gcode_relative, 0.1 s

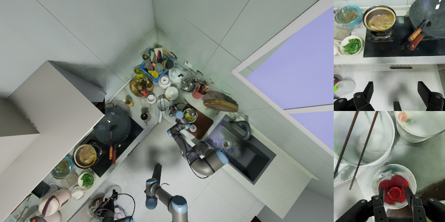R 443 -536 112, 19 -7 -98, -34 -94 0, 46. L 370 358 413, 48 2 -88, 0 -100 -2, 87. Camera 418 -394 1453, 7 -7 -100, -74 -67 0

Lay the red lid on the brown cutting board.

T1 G91 G1 X0.6 Y-0.3 Z-1.6 A0.0 B0.0 C0.0 S45.9
T2 G91 G1 X0.0 Y0.0 Z0.0 A0.0 B0.0 C0.0 S87.6
